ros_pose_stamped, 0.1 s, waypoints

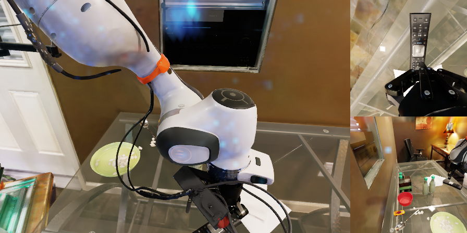R 590 -138 74, 10 1 -99, -18 98 -1, 0. Camera 358 -376 555, 32 79 -52, 93 -37 0
pose: {position: {x: 0.5899, y: -0.1384, z: 0.0743}, orientation: {x: -0.091, y: 0.994, z: 0.001, w: 0.052}}
gripper: {position: 0.0004}

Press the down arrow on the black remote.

pose: {position: {x: 0.5872, y: -0.1408, z: 0.0567}, orientation: {x: -0.094, y: 0.994, z: 0.003, w: 0.052}}
gripper: {position: 0.0007}
